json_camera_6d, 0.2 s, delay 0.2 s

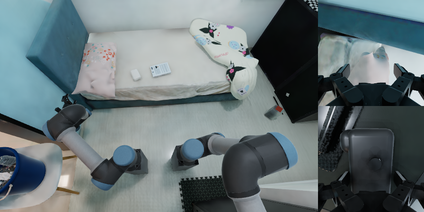R 501 714 538, 1 46 89, 59 71 -38, 85. L -802 -74 1328, -13 -73 67, -31 -61 -73, 85. Camera 1231, -1 -46 -89
{"right": {"position": [0.501, 0.714, 0.538], "rotation": [0.808, -0.527, 0.262, 0.588, 0.714, -0.380], "gripper": 0.085}, "left": {"position": [-0.802, -0.074, 1.328], "rotation": [-0.943, 0.301, 0.143, -0.306, -0.614, -0.727], "gripper": 0.085}}

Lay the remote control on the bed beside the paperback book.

{"right": {"position": [0.500, 0.714, 0.539], "rotation": [0.809, -0.527, 0.260, 0.587, 0.715, -0.380], "gripper": 0.045}, "left": {"position": [-0.802, -0.074, 1.329], "rotation": [-0.942, 0.302, 0.142, -0.307, -0.614, -0.727], "gripper": 0.085}}
